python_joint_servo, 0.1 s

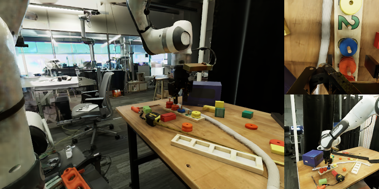R joints 4 23 3 -111 -2 134 -72, 617 76 63, 1 -2 -100, -99 16 -1, 56. Camera 63 -302 246, 62 75 -22, 76 -65 -3
arm.servo_j([0.074, 0.397, 0.056, -1.940, -0.031, 2.333, -1.256])
arm.gripper.move(0.056)

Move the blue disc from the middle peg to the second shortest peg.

arm.servo_j([0.052, 0.414, 0.064, -1.962, -0.020, 2.363, -1.314])
